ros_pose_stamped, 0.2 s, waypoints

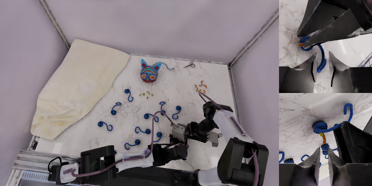R 214 -259 59, -30 32 -90, -90 21 37, 15. L 171 -266 44, 53 -67 -53, -40 -74 54, 22. Camera 54 -30 864, 44 2 -90, 6 -100 1
right_pose: {position: {x: 0.2143, y: -0.2587, z: 0.0588}, orientation: {x: 0.586, y: -0.779, z: -0.223, w: 0.022}}
right_gripper: {position: 0.0153}
left_pose: {position: {x: 0.1710, y: -0.2656, z: 0.0435}, orientation: {x: 0.869, y: -0.095, z: 0.342, w: 0.345}}
left_gripper: {position: 0.0219}

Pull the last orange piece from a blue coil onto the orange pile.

right_pose: {position: {x: 0.2143, y: -0.2588, z: 0.0588}, orientation: {x: 0.586, y: -0.779, z: -0.223, w: 0.022}}
right_gripper: {position: 0.0158}
left_pose: {position: {x: 0.1700, y: -0.2692, z: 0.0385}, orientation: {x: 0.868, y: -0.096, z: 0.342, w: 0.347}}
left_gripper: {position: 0.0216}
